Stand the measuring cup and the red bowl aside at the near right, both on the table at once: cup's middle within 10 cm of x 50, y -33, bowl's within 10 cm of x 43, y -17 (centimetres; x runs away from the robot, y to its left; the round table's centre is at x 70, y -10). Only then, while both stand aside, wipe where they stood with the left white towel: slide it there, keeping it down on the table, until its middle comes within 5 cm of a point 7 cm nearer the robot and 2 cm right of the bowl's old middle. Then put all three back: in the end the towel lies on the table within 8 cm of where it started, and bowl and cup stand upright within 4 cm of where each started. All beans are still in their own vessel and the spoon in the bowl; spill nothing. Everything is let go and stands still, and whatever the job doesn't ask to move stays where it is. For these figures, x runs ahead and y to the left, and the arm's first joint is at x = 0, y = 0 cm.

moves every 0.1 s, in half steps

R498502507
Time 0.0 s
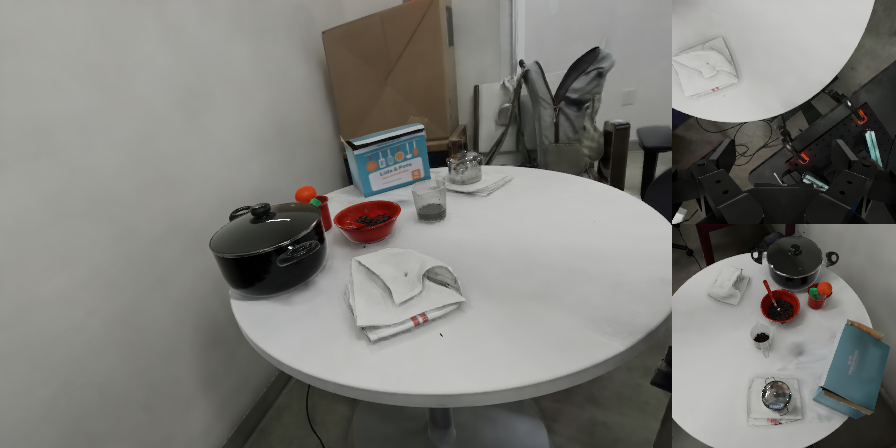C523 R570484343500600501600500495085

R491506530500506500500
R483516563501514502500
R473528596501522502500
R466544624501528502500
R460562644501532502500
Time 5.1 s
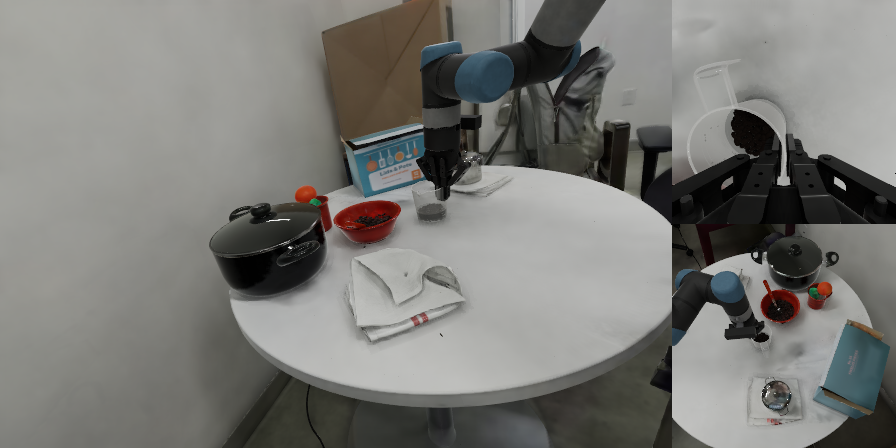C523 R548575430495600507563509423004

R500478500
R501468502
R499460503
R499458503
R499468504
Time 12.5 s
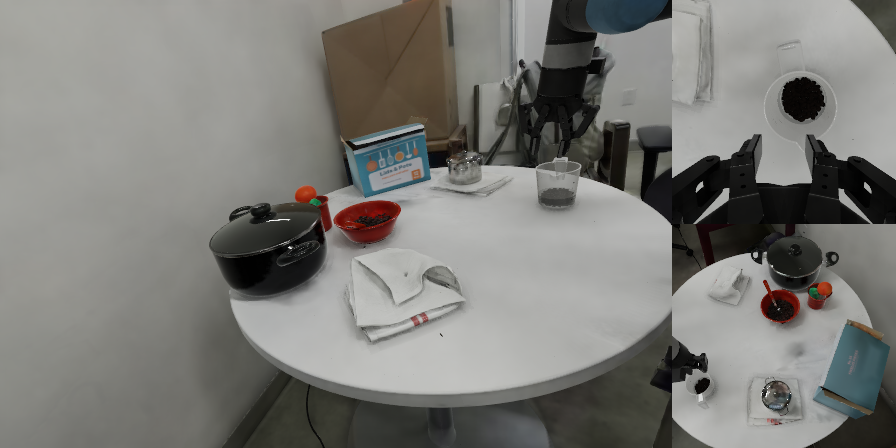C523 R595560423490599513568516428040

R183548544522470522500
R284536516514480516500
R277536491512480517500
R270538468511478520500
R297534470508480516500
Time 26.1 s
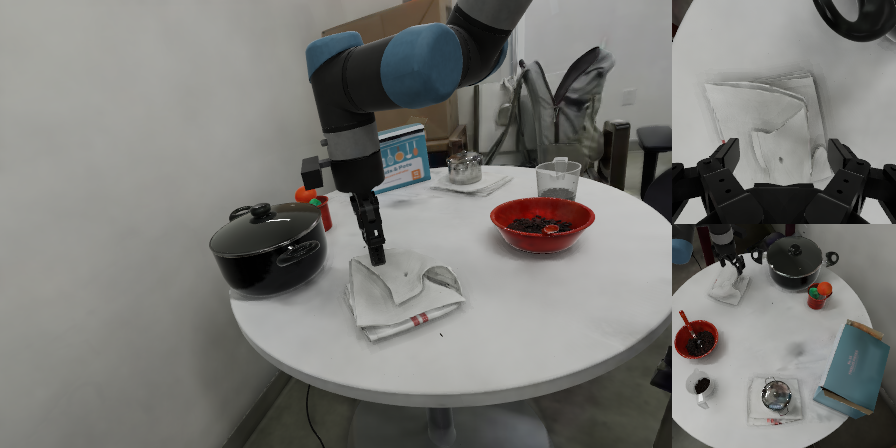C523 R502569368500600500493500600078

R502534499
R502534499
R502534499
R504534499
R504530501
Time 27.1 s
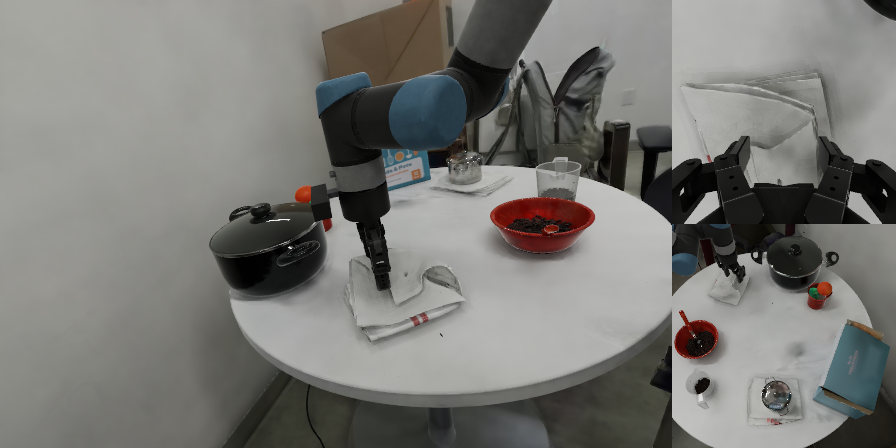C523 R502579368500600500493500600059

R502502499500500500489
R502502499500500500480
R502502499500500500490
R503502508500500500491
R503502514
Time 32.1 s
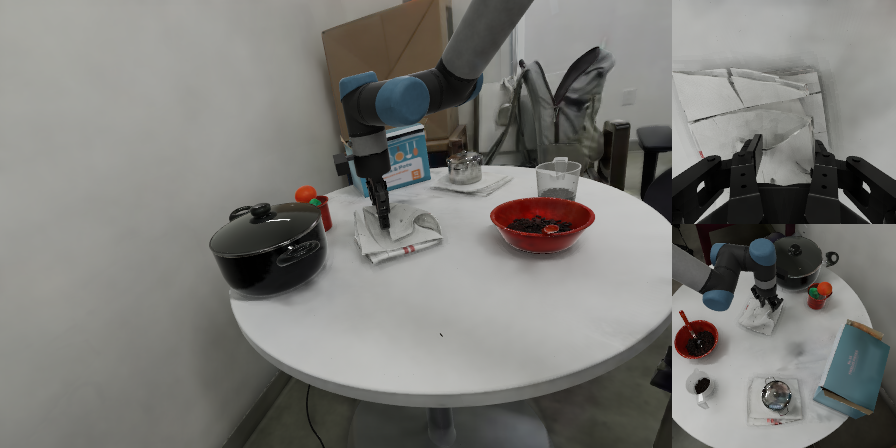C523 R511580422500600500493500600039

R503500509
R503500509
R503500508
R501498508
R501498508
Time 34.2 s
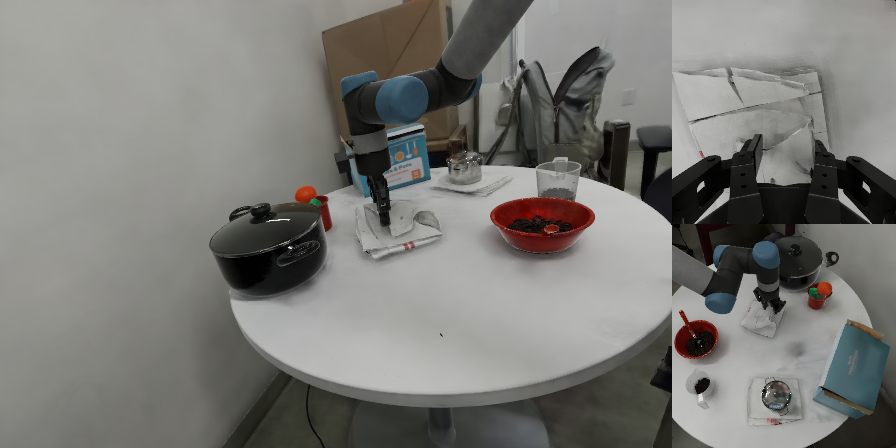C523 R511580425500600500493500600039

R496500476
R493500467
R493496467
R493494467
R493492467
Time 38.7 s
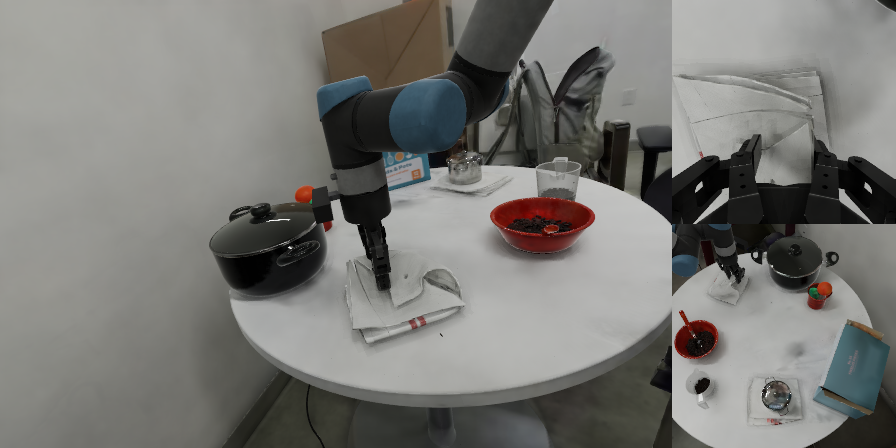C523 R502581368501600499493501600047

R497484499501500502527
R497474499503500501514
R497466499500500500510
R499466498
R499464498
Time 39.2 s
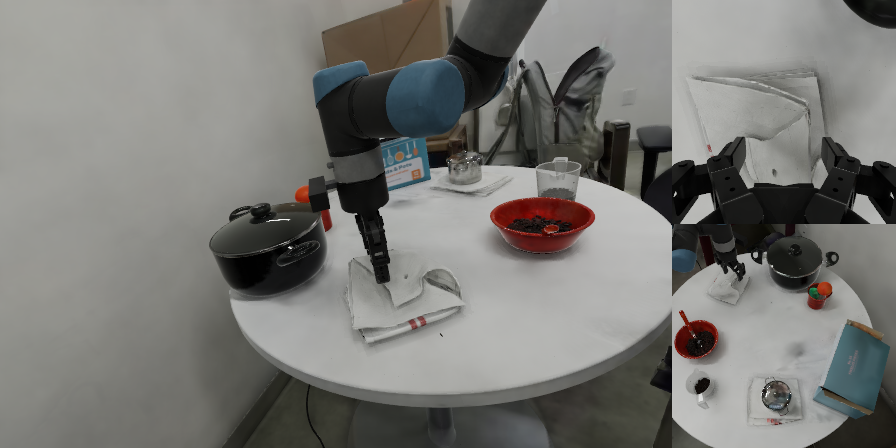C523 R502575368501600499493501600068

R500462500
R498462501
R498462501
R498462501
R498466501
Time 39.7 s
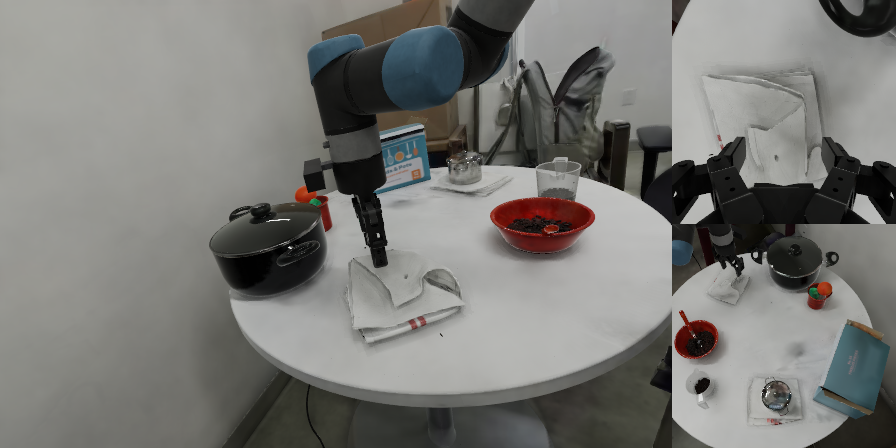C523 R502568368501600499493501600068

R498478501
R498490501
R498496501
R498496501
R498496501
R498496501
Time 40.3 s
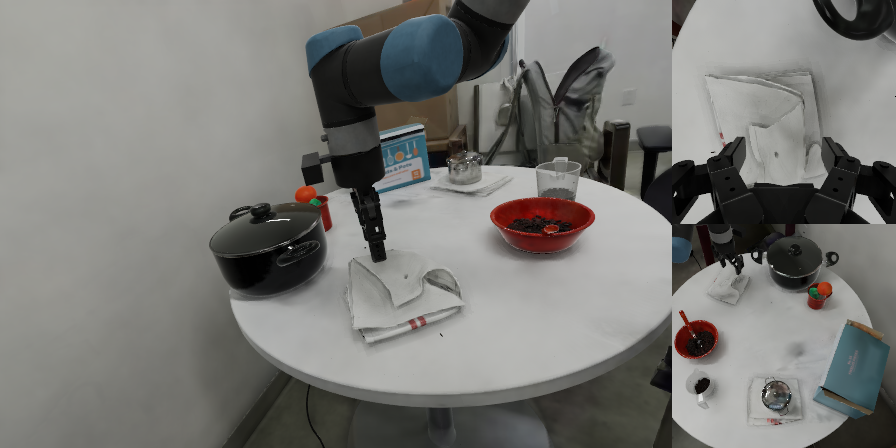C523 R502566368500600499493501600068

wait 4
R508500504501504502500
R532502519499518504500
R565504537498538507500
R601506554494558508500
R631506561493574511500
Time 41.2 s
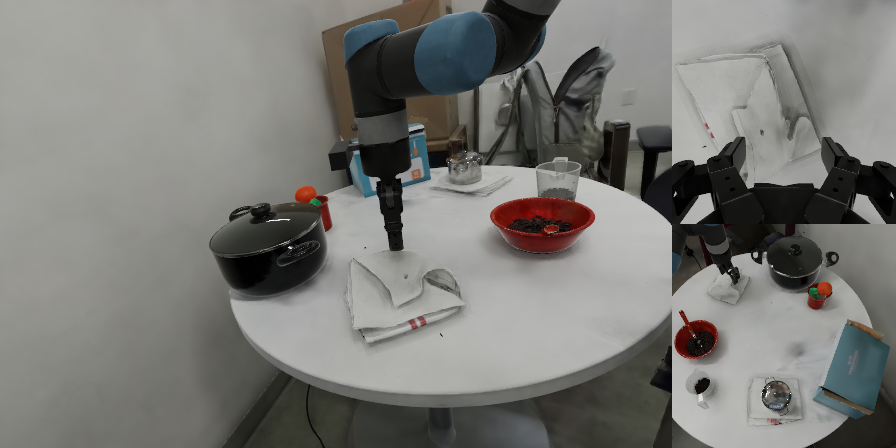C523 R515567375495600498518503598068

R656506561492586513500
R675506555491598518500
R686504543489606518500
R689502529488612521500
R685500511488614521500
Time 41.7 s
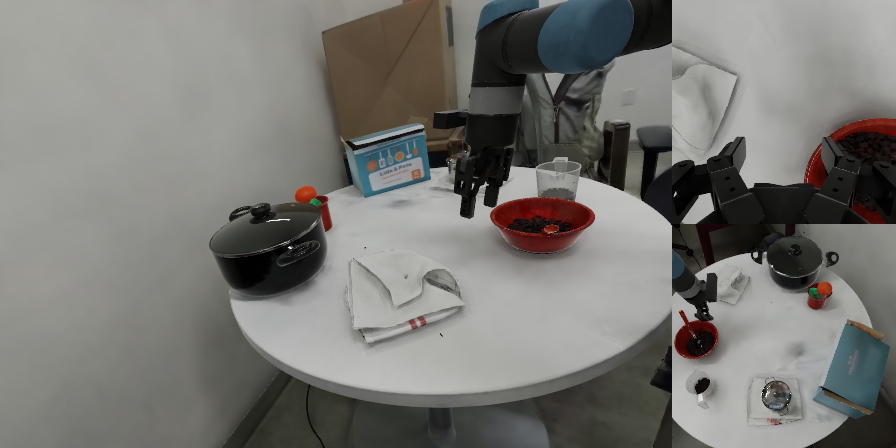C523 R555567385480598500582517555068

R676498495489612523500
R659496484489608523500
R639492474489602525500
R619492470491594522500
R598492467493582522500
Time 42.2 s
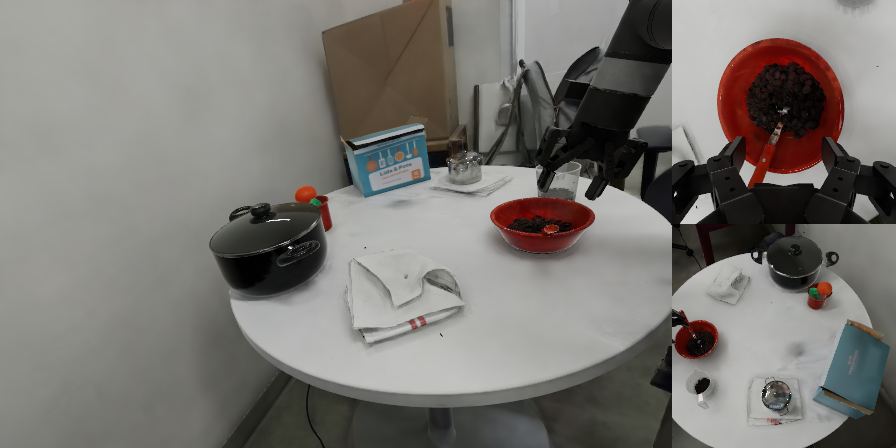C523 R588566381468594514591535477068

R576494470493566517500
R553494476494550515500
R531496485496530508500
R512500492499514504500
R503502497
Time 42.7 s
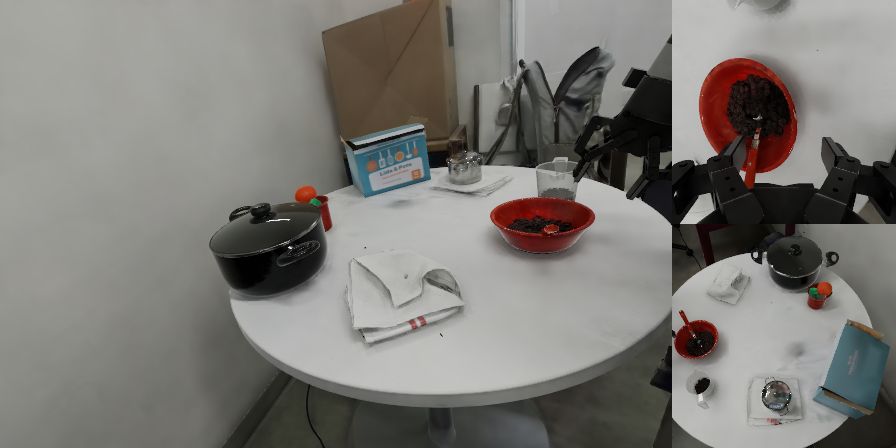C523 R597564378466591522577541451068

hold
hold
R499502496
R499502496
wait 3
R498514501498500501472
R494524502498500501472
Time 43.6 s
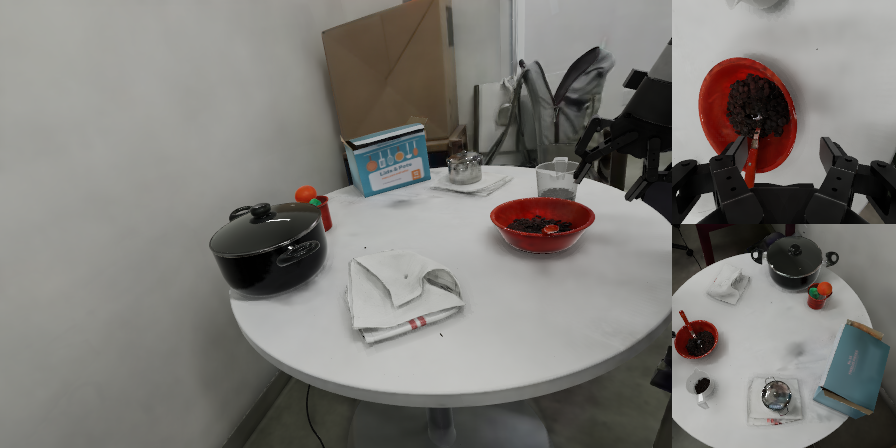C523 R597566377465591522577541451057

R493532504500500500475
R491532505500500500491
R493532504
R495522504
R495520504
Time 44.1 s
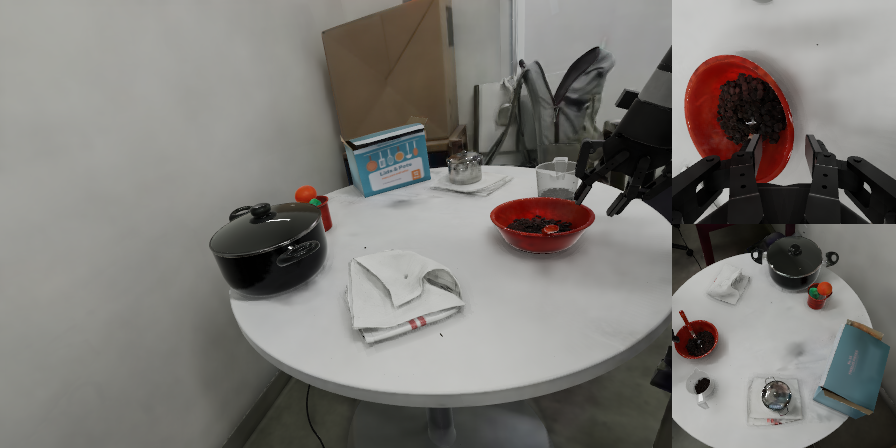C523 R596572378465591521577541451040

R494524506
R492532507
R494532506
R494530506
R495522504
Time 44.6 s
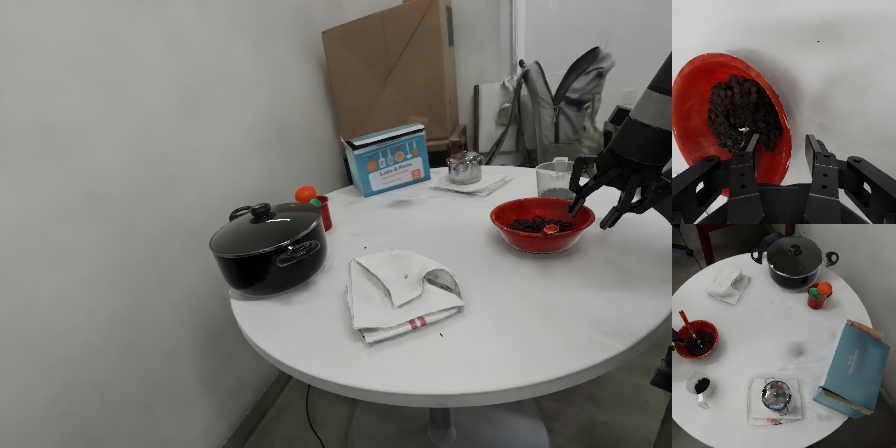C523 R594578379465591521577541451040

R496518506
R494516506
R496514506501500497494
R497506503501500497494
R500500500500500500487
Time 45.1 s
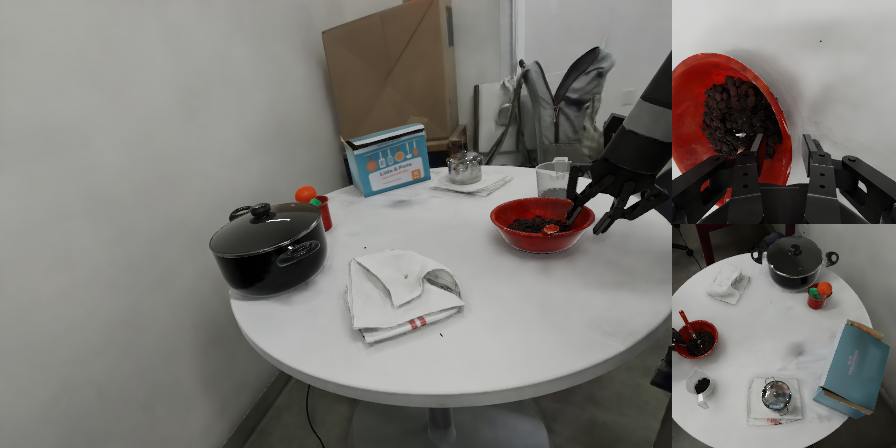C523 R593581380466591522577541451033

R500500500500500500492
R500500500500500500481
R501500502502500499488
R500500500500500500476
R500500500500500500486
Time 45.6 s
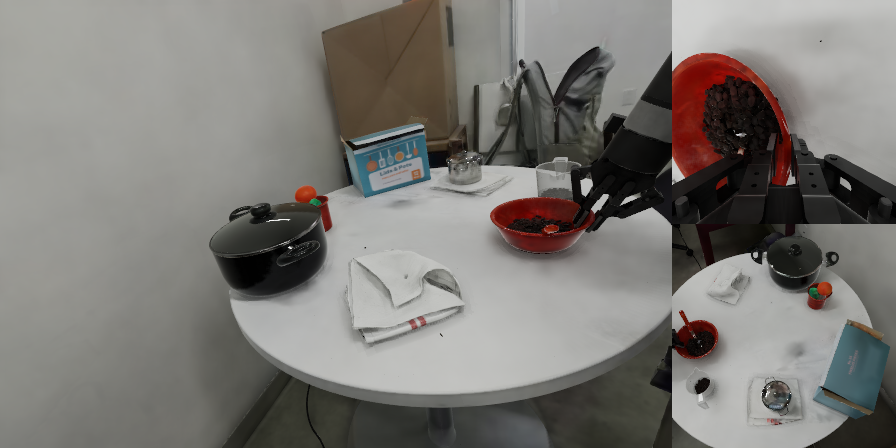C523 R593581380466591522577541451009

R500500500500500500488
R500498500500500500494
R500500500500500500494
R500500500500500500494
R501494502
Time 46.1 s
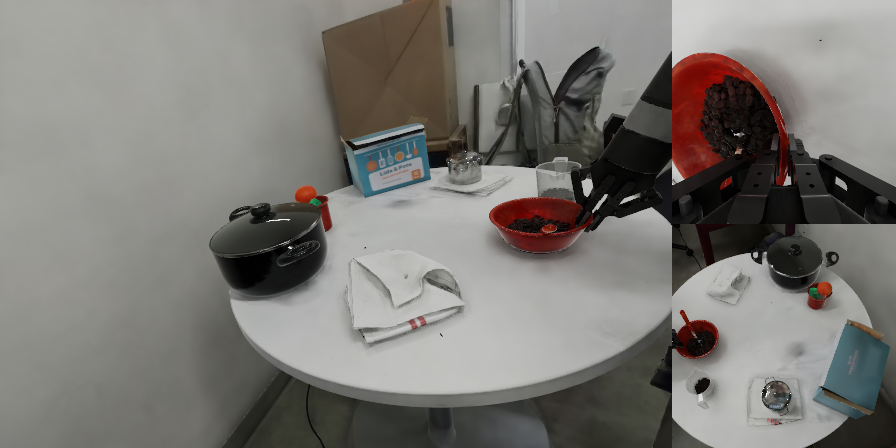C523 R593581380466591522577541451006

R500490500
R500478500
R500472500
R500464500
R500466500
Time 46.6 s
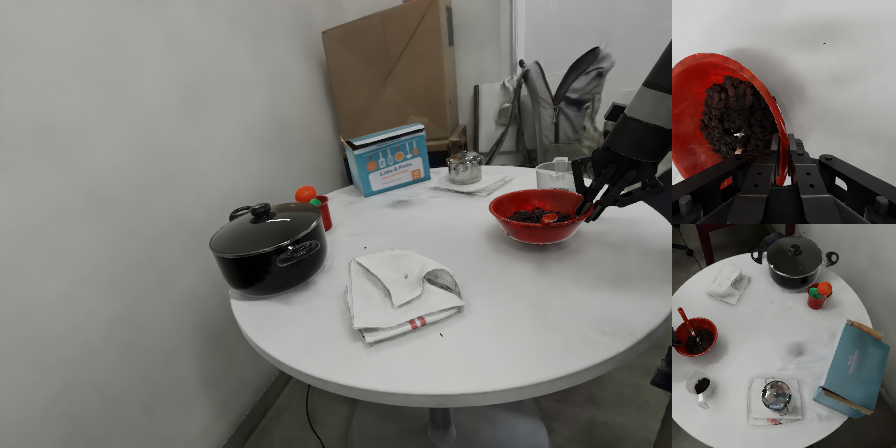C523 R593576380466591522577541451006

R500466500
R500478500
R500488500
hold
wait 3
R495500510
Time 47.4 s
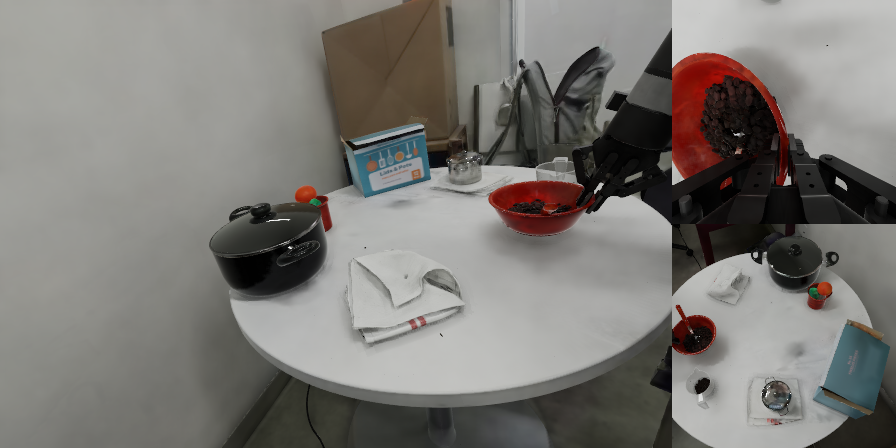C523 R593572380466591522577541451006

R479504539497500499494
R452508577
R415512611497498497494
R376514631
R335516636
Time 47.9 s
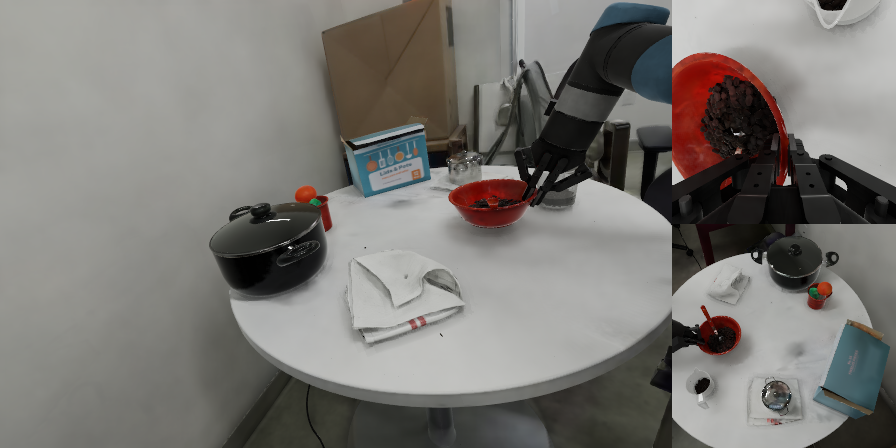C523 R576574401467592521578539451006

R298516628
R272514607
R265510580500502500494
R281510551501502502494
R319508526
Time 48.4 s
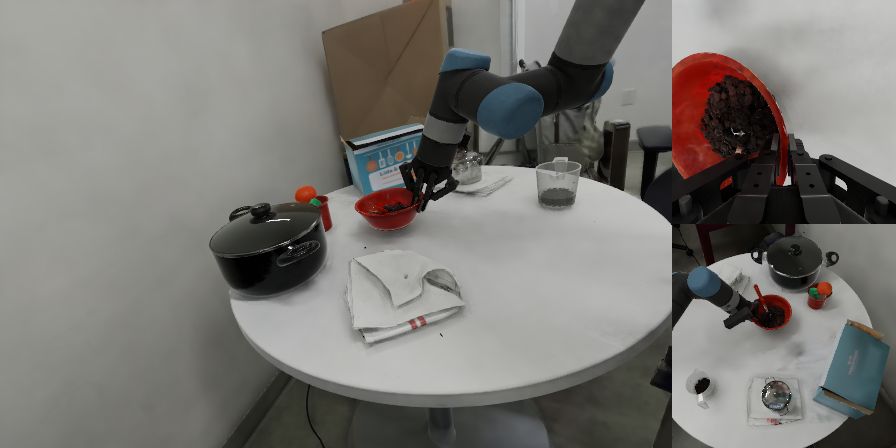C523 R527575421466592522577540451006

R382508508
R448506501
R489508499
R499506498
R500506500
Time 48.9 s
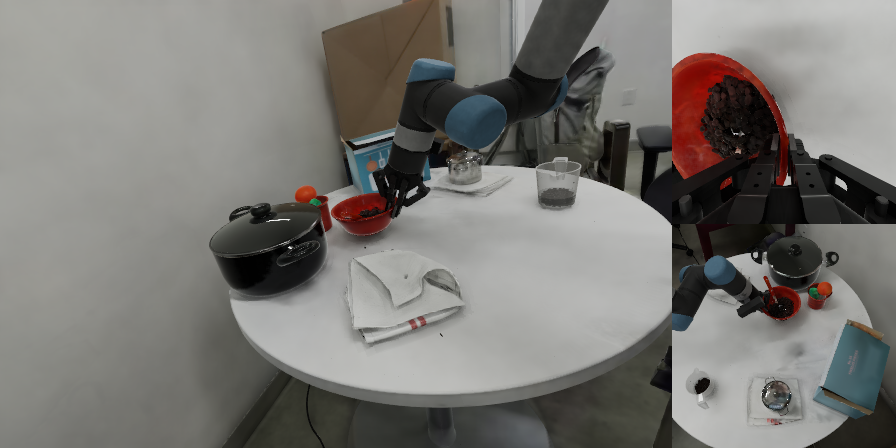C523 R517576422466592521577540450006

hold
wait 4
R500512500
R500524500
R500528500
R500520500
